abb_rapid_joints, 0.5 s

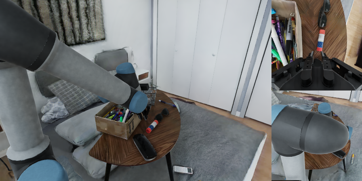R joints -191 -84 127 -147 -95 -22, 499 21 107, 22 -14 -97, 16 -97 17, 21. Camera -48 -365 599, 71 55 -45, 59 -81 -6
MoveAbsJ [-190.5,-84.2,127.3,-147.3,-95.2,-21.6], vmax, fine, tool0;
g_MoveTo 20.8;

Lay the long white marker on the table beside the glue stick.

MoveAbsJ [-181.0,-91.3,124.6,-134.2,-109.0,-27.2], vmax, fine, tool0;
